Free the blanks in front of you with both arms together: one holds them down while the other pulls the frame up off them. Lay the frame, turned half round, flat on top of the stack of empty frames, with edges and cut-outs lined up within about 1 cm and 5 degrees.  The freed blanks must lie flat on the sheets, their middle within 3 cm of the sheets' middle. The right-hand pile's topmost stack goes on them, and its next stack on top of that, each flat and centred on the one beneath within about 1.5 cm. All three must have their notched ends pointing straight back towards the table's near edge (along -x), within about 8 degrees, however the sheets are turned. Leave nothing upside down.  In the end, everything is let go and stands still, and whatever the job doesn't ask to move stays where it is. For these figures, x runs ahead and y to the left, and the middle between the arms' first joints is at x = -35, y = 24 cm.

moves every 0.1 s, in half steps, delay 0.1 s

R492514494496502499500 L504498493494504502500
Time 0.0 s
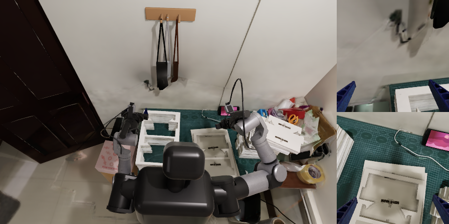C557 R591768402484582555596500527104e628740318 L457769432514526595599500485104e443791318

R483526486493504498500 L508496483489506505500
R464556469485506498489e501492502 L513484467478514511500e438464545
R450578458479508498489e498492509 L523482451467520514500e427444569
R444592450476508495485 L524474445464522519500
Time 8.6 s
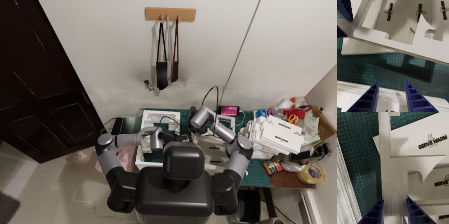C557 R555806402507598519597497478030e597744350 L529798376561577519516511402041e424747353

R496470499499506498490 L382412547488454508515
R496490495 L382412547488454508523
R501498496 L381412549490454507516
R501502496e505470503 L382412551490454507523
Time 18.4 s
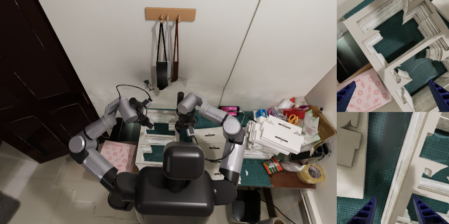C557 R531785391502598482405496469052e579707357 L471761398525591534580500440103e406720343

R550448492500446500500
R550448494502448501500
R544454495502454501500
R538458495500458500500
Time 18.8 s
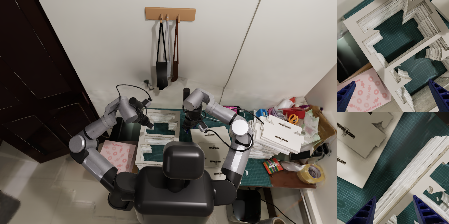C557 R543773389509598484427496432052e586702354 L471761398525591534580500440103e406720343

R526470497500472500500
R515480500502484499500
R506492498502492499500
hold
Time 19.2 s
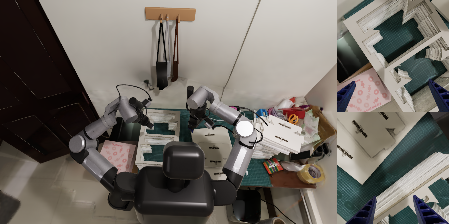C557 R547769388512598486437496422052e588701352 L471761398525591534580500440103e406720343

hold
hold
hold
Re500502500
R497500503501496502500e501504502
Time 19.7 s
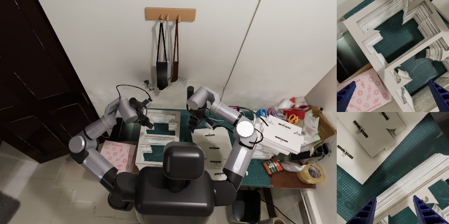C557 R547769389512598487437497422052e589701352 L471761398525591534580500440103e406720343

R496504499499490504500e505508503
R494506500498486507500e507514502
R492504500499482511500e509518504
R490504501500478513500e513520502
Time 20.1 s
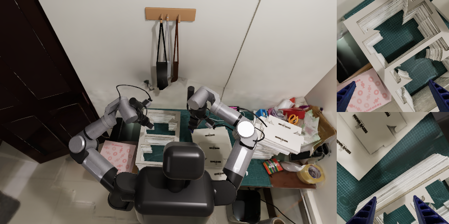C557 R545770389508599487445493417052e590703352 L471761398525591534580500440103e406720343

R490504501500474513500e515524502
R488504503502472514500e515528502
R488502503503470518500e521532500
R491500505506468519500e525534499
